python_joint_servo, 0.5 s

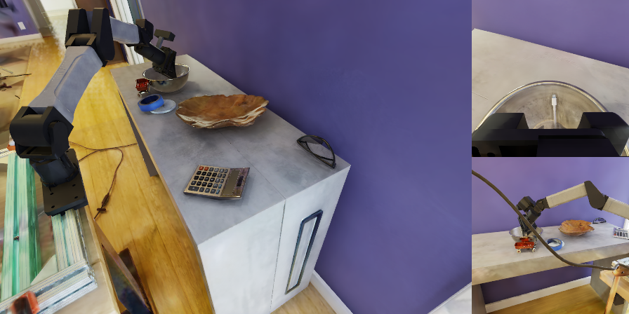R joints 52 161 140 -25 24 24, 446 482 45, 71 24 -66, 31 -95 -1, 26. Camera 118 -530 433, 41 65 -64, 83 -56 -4
arm.servo_j([0.906, 2.813, 2.450, -0.444, 0.427, 0.418])
arm.gripper.move(0.026)

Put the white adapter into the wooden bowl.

arm.servo_j([0.897, 2.866, 2.493, -0.443, 0.430, 0.402])
